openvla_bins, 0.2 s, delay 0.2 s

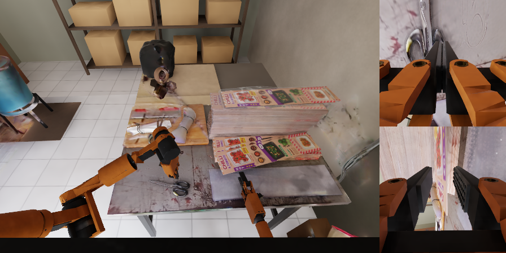R 239 234 834, -11 -59 80, 4 80 60, 26. L -63 226 822, 9 63 78, 23 -77 60, 0. Base. Camera 834, 0 -68 -74

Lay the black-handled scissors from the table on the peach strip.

129 128 127 123 128 126 92 122 130 129 126 125 130 1 128 128 128
